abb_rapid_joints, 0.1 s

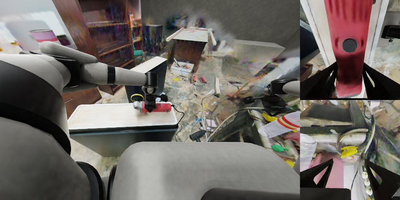R joints -60 70 -69 -58 -20 18 -64, 386 -685 799, -17 -53 -83, 89 -44 9, 89. L joints -76 32 -85 -106 26 60 -44, 431 56 751, -2 -1 -100, -100 -2 2, 60. Torso joints 478. Base. Camera 63 61 1202, 70 -1 -71, 0 -100 1
T_ROB_R: MoveAbsJ [-60.4,69.6,-69.5,-58.3,-20.4,17.7,-63.9], vmax, fine, tool0;
T_ROB_R: g_MoveTo 88.5;
T_ROB_L: MoveAbsJ [-76.3,32.0,-84.7,-105.6,26.4,60.3,-44.4], vmax, fine, tool0;
T_ROB_L: g_MoveTo 60.3;
Set_torso [478.4];
Set_base [0.0,0.0,0.0];

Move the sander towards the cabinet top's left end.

T_ROB_R: MoveAbsJ [-62.6,70.5,-72.6,-63.3,-19.5,21.7,-65.4], vmax, fine, tool0;
T_ROB_R: g_MoveTo 90.0;
T_ROB_L: MoveAbsJ [-76.4,34.5,-84.7,-107.0,26.4,60.0,-44.5], vmax, fine, tool0;
T_ROB_L: g_MoveTo 19.1;
Set_base [0.0,0.0,-0.2];
